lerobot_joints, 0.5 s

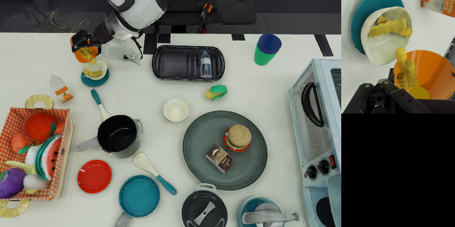R joints 7 27 -34 -137 -89 148 -138, 402 -338 90, -3 -77 -64, 36 -60 71, 76. Camera 972 -54 749, -45 0 -89, 1 100 0
{"j1.pos": 7.1, "j2.pos": 26.6, "j3.pos": -33.6, "j4.pos": -136.6, "j5.pos": -89.1, "j6.pos": 147.9, "j7.pos": -137.7, "grip.pos": 86}

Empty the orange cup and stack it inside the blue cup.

{"j1.pos": 5.9, "j2.pos": 26.1, "j3.pos": -32.8, "j4.pos": -136.7, "j5.pos": -88.7, "j6.pos": 147.7, "j7.pos": -138.1, "grip.pos": 41}
